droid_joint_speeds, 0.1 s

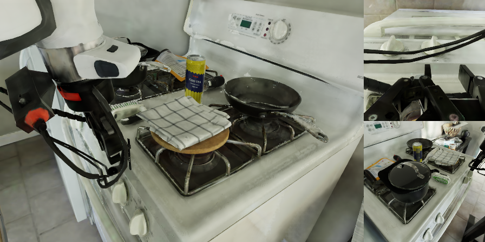R joints 12 -37 -18 -168 -17 140 11, 347 -20 54, 14 0 -99, 6 100 1, 44. Camera 228 -377 351, 54 65 -53, 79 -62 4

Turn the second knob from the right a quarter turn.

[-0.07, 0.06, 0.01, -0.14, -0.05, 0.20, 0.03, 0.50]
